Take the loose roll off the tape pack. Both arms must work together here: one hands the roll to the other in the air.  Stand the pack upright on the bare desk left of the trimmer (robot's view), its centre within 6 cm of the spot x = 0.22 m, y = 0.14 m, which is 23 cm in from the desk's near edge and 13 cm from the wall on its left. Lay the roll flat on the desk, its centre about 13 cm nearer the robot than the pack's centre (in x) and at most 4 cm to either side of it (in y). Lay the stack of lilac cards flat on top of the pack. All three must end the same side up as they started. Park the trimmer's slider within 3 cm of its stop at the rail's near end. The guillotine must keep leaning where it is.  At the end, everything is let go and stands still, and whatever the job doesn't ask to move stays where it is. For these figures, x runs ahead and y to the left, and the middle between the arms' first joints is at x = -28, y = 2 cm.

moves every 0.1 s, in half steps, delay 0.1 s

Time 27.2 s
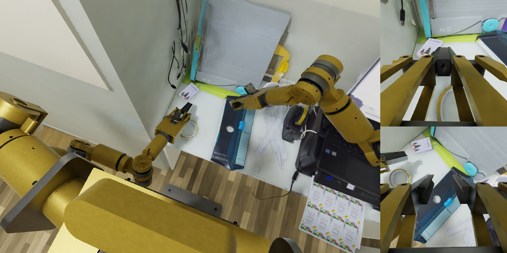C568 R546700356479588542587498548035e623642290 L501732370539546580590499456000e399703308

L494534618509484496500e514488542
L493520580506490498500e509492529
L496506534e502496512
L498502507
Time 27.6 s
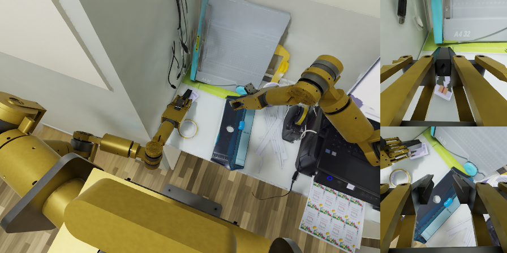C568 R546700356479588542587498548035e623642290 L500738389533541585593499464000e402701315

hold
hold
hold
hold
